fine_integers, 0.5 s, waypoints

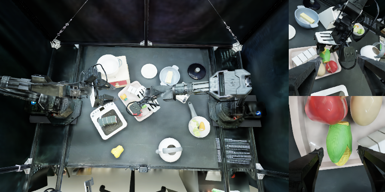R 37 -6 35, 3 18 -98, 77 63 14, 54. L 19 134 251, 12 -89 -44, -86 -31 40, 61. Camera -212 -2 972, 29 1 -96, 2 -100 0
3656,-639,3507,-13035,-27832,-2758,5410,1867,13385,25079,18656,-10009,7683,6118

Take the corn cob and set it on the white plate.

3665,-1031,2590,-13219,-27829,-2569,5468,1887,13388,25113,18664,-9984,7696,6120
